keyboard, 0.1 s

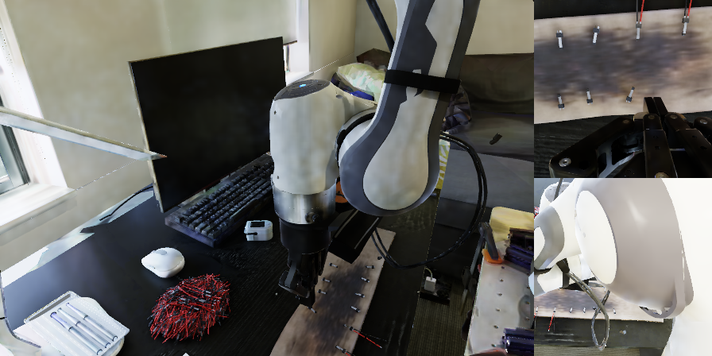R 46 446 462, 3 100 0, -53 1 -85, 3. Camera 497, -2 44 90, 100 5 0

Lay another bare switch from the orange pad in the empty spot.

> s1 x3
